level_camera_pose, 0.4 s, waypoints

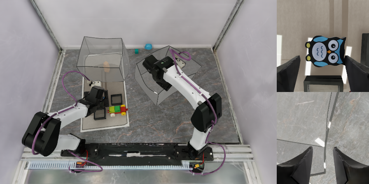R 141 777 482, 43 80 42, 68 2 -73, 37. L -248 938 455, -10 75 66, 99 3 12, 79. Camera 966, -1 87 49, 100 1 0
R535694370543580542568502427037 L438734364490575566599503512079

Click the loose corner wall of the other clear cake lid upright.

R539687367529577557588502453038 L440721364492575565600503508079
